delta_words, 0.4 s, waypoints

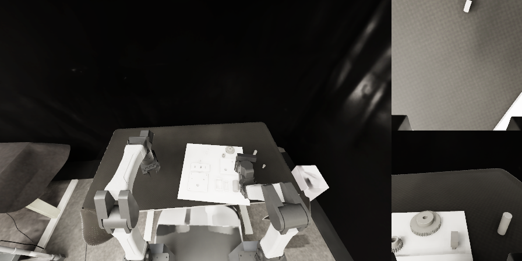R 257 809 510, 18 28 94, 98 -3 -18, 35. L -228 721 395, -9 98 18, 90 0 44, 32. Camera 865, -1 72 70, 100 2 0

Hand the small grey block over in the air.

R left 4 up 3 away 1 tipaway 1 cw 1 tipleft 1 close 1 L close 1
